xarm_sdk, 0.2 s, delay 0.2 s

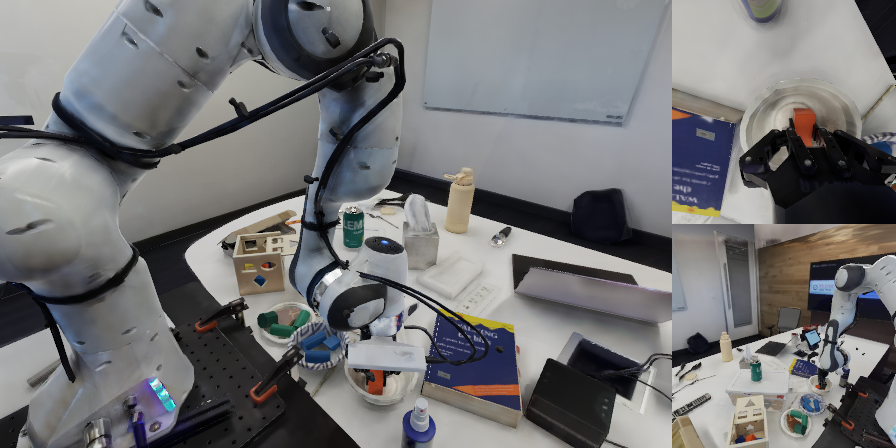R 373 -165 21, 0 1 -100, -65 76 1, 31. Camera -20 -459 646, 62 64 -45, 71 -70 -2
arm.set_servo_cartesian([373.2, -164.7, 21.0, 179.6, 0.1, -139.8])
arm.set_gripper_position(300)

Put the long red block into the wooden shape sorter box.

arm.set_servo_cartesian([372.7, -164.3, 23.1, 179.6, 0.1, -139.8])
arm.set_gripper_position(0)
